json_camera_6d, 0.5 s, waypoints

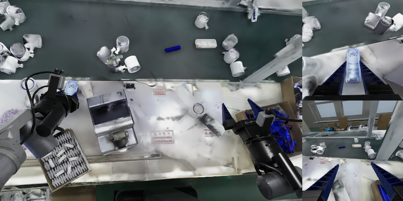R 309 10 767, -24 -82 52, 97 -15 21, 103. L -310 -30 805, 0 -44 90, 98 19 9, 43. Camera 824, 15 -29 -95
{"right": {"position": [0.309, 0.010, 0.767], "rotation": [0.095, -0.551, -0.829, 0.966, -0.151, 0.210], "gripper": 0.103}, "left": {"position": [-0.310, -0.030, 0.805], "rotation": [0.213, -0.876, -0.433, 0.977, 0.191, 0.094], "gripper": 0.043}}

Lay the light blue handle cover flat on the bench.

{"right": {"position": [0.309, 0.010, 0.767], "rotation": [0.095, -0.551, -0.829, 0.966, -0.151, 0.210], "gripper": 0.103}, "left": {"position": [-0.310, -0.025, 0.805], "rotation": [0.214, -0.873, -0.438, 0.977, 0.194, 0.091], "gripper": 0.000}}
